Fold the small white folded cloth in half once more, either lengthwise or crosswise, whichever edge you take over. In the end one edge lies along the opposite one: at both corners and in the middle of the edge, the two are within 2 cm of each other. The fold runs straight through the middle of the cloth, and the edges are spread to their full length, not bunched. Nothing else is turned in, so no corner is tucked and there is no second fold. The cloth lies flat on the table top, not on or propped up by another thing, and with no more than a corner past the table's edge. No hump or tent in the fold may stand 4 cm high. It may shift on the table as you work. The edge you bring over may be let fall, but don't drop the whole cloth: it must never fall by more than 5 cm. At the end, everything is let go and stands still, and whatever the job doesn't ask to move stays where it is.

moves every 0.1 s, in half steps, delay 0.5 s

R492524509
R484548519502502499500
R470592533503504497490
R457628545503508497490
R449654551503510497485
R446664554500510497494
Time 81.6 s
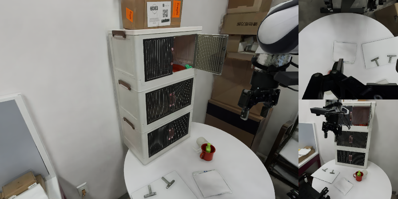C526 R585579359494599489405491471087e614469260

R447668555500510497488
R449668557500512497494
R449666560502512499488
R448666563502512499494
R451670563503512497487
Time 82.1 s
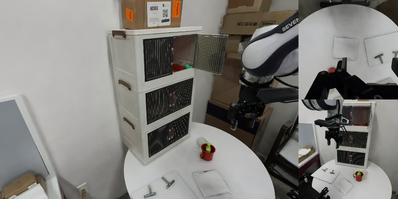C526 R580596366495600493404493473073e609468274

R451672563502512496491
R453676559502512496487
R454678557503512497494
R457680555503512497488
R460682552503512497494
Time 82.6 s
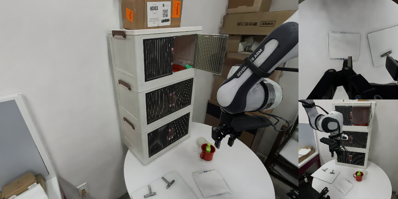C526 R572625374496600495403495477059e597475303

R465684548503512497492
R467684544506512498500
R472674537506510498500
R476662534504510499500
R481636527503508500500
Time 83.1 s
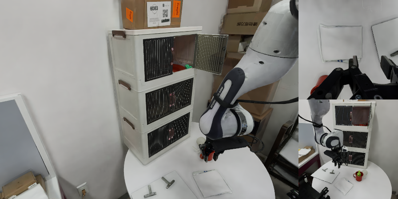C526 R566655382499600497402498482041e585494328

R485614523503506500500
R488584520
R490562516
R492538512
R492522509
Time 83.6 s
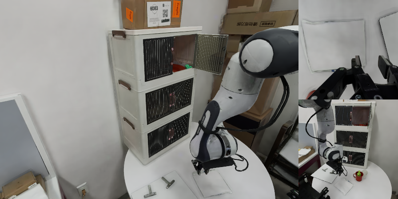C526 R562684387500600499401500487036e577519342

R495510507
R495506504
R497504503
R497506500
R497506500
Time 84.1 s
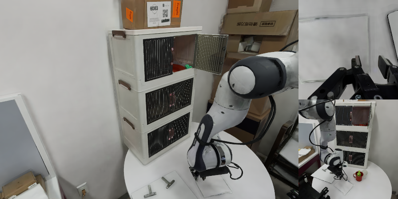C526 R561697389500600500401500487036e575532346

R499504498
hold
hold
hold
hold
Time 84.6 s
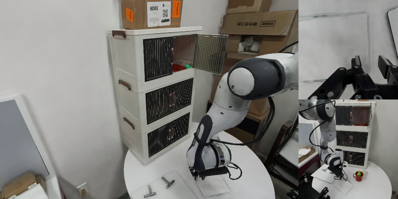C526 R560698389500600500401500488036e575533346

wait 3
R501506502
R501512502
R501514502
R501518502
R501520502
R501518502
R500520503
R500520503
R500518503
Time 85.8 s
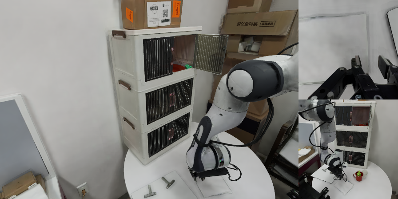C526 R560699389500600500401500489036e575535346

R500518503
R500520503500502500500
R500518503
R500518503
R500518503
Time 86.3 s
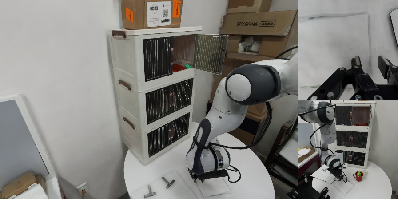C526 R560702389500600500401500489036e574537346

R500518503
R500518503
R500518503
R500518503
R500518503
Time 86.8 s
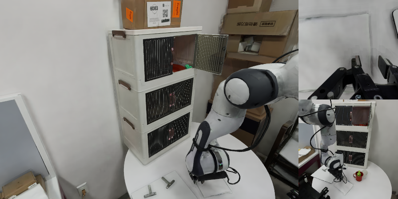C526 R560705389500600500401500490036e574540347

R500500500
hold
hold
hold
R500500500500500500464
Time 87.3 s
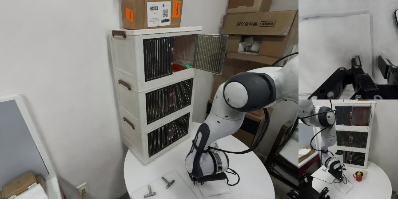C526 R560707389500600500401500490036e574542347

R500500500500500500464
R500500497500500500466
R499502496498500501476
R502504493497500500485
R505504493497500500491
R505504493497500500491
R503504495499500498491
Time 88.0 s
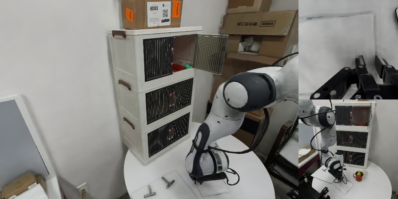C526 R560707390500600501401500490020e574542347

R503504495
R503502495
R503502495
R505502496
R505502496
R505502496
R505502496
R505502496
R505502496
R503502497
R503502497
R503502497
R505486496
R507470496
R513444497497500500491
R520416499
R532390504498500507491
R543368508496500514491
R566370507493498529491
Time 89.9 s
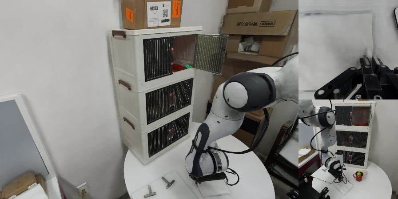C526 R559707390500600501401500490009e574542347

R585376507494496542491
R599406508493494553491
R583430511498492547491
R585452514500492552491
R578480515501492554491
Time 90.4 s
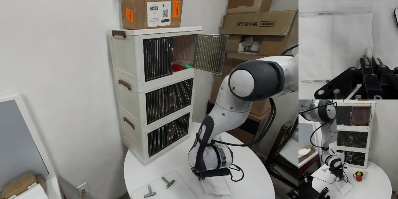C526 R564698390498600500400498492009e581534347

R577504519503492558491
R580528526503494550491
R578546536507496542491
R564552540508496528491
R549552542507494518491
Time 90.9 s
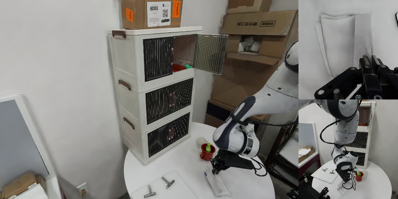C526 R580688390473596495404473495009e619526350

R538542541508494509491
R534534540508492503491
R533522535508492501491
R535516528507492499491
R531508524507494499491
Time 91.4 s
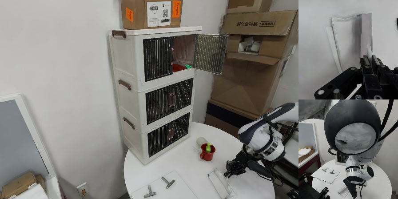C526 R596693388446584492416446497009e652540339

R528502521506494498491
R524496519506494498491
R524494519506492498491
R523492517506492498491
R523492517507492496491
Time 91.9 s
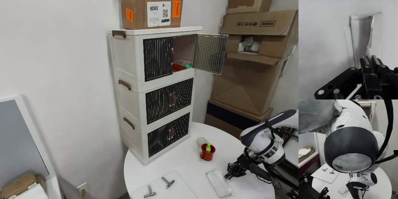C526 R599701391442581493419442496009e654549338

R520494514506494498491
R515494508
R508494503
R503494500
R497494500
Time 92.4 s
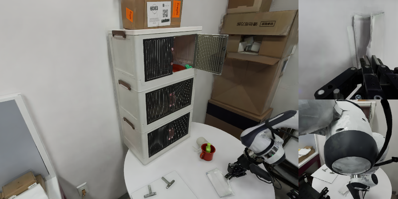C526 R600701392442581493419442495009e654551338

R496494498
R496494498
R496496498
R497496497
R497496497
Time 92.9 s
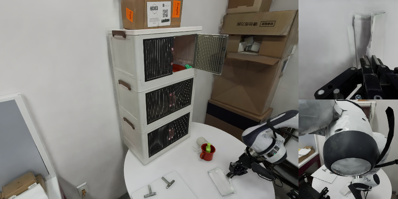C526 R603701394443582494418443492009e655551338

R499496496
R499498496
R500498497
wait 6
R502500499500502500521
R502500499500502500521
R500500500500502500521
R501500502500502500512
hold
hold
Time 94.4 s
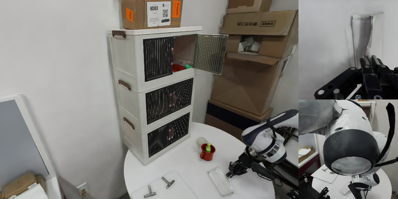C526 R602700394443582493419442491009e655550338

hold
hold
hold
hold
hold
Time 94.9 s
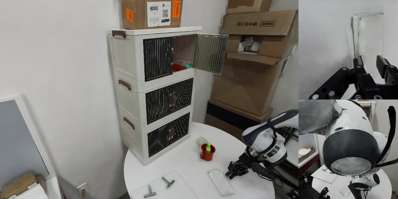C526 R603700393443582493419442492030e655550337

hold
R498482501500500494512
R500462503501500489512
R498428501502500475531
R500402500503498463521
R500384494504496455540
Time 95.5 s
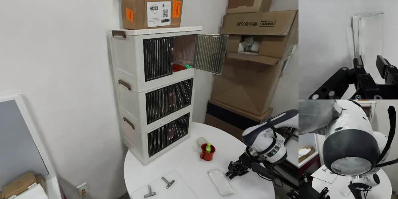C526 R603700393443582493419442492030e655550337

R504376489502496451537
R507388486501496455529
R511404485500496460519
R512438487501498473511
R512466490501498483500
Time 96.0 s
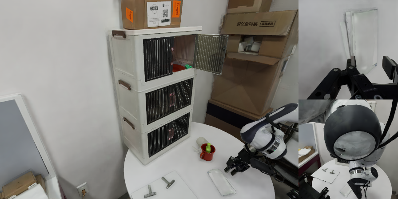C526 R602692395450587496414450493054e651540339

R511488491501500492500
R510502494
R506506498
R501504502
R497504503
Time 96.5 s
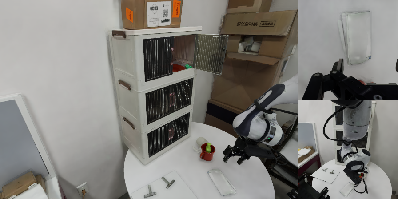C526 R602675395472596496405471491087e634517342

R495502504
R495502504
R497502503
hold
hold
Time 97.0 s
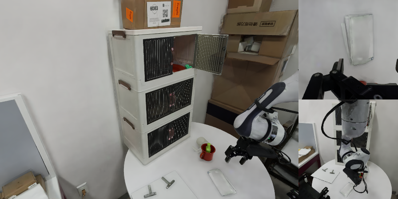C526 R604674394474596496404474491087e633514341

R503502503
hold
hold
hold
hold
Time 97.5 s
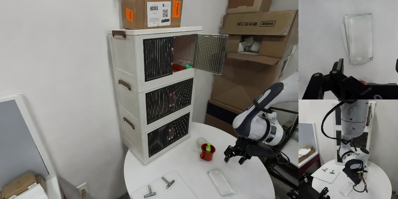C526 R603674394474597496404474491087e632514341

hold
hold
hold
hold
hold
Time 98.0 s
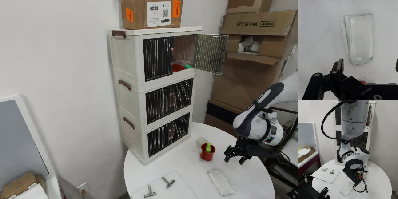C526 R603674394475597497404474491087e632514341

hold
hold
hold
hold
hold
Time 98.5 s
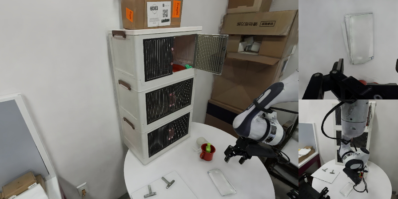C526 R604674394475597497404474491087e632514341

done
